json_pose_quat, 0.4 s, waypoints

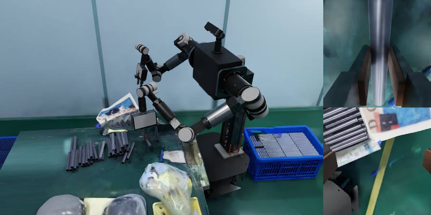R 400 -466 525, 21 3 -98, -1 -100 -4, 74. L 556 226 569, -2 17 -99, -100 -5 1, 14. Camera 905 1476 1674, -28 -78 -56, -94 34 0
{"right": {"position": [0.400, -0.466, 0.525], "rotation": [0.017, -0.994, 0.006, -0.106], "gripper": 0.074}, "left": {"position": [0.556, 0.226, 0.569], "rotation": [0.056, -0.723, 0.686, 0.065], "gripper": 0.014}}

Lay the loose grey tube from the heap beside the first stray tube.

{"left": {"position": [0.518, 0.143, 0.554], "rotation": [0.066, -0.607, 0.790, 0.056], "gripper": 0.000}}
